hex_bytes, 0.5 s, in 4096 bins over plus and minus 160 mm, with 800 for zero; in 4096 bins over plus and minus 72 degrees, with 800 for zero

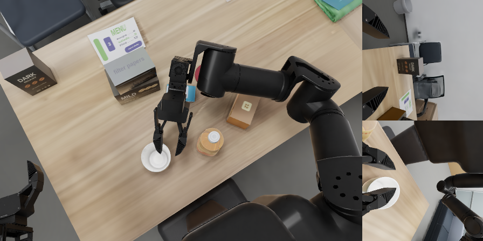R -34 723 80, -12 54 -83, -99 -1 14, 39. L -432 661 40, -29 27 92, 95 1 30, 94. Camera 874, 0 97 22, 100 0 0

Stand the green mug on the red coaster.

7F37FB82E8108017F797A800800800800800800000
